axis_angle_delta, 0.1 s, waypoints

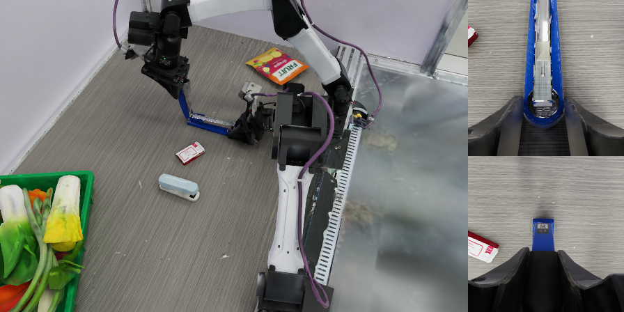R 419 -128 113, 24 0 -97, 4 -100 1, 26. L 252 -131 18, 95 2 -30, 2 -100 -1, 37. Camera 4 561 868, 20 -57 -80, -94 -34 0

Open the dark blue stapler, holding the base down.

right position: 1.8 -0.2 -0.9; rotation: 0.02 -0.88 -0.47 3.0; gripper: 2.1
left rotation: -0.80 -0.56 0.21 0.1; gripper: 3.2
